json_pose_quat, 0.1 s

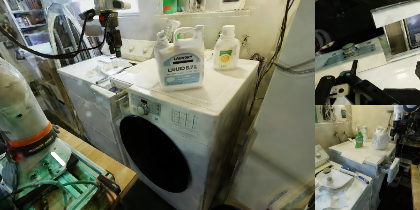R 390 -38 252, -6 0 -100, 42 91 -2, 88. Camera -62 -591 413, 67 52 -53, 57 -82 -8
{"arm": {"position": [0.390, -0.038, 0.252], "rotation": [0.029, -0.217, -0.976, 0.005], "gripper": 0.088}}

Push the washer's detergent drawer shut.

{"arm": {"position": [0.343, 0.012, 0.197], "rotation": [0.016, -0.153, -0.988, -0.005]}}
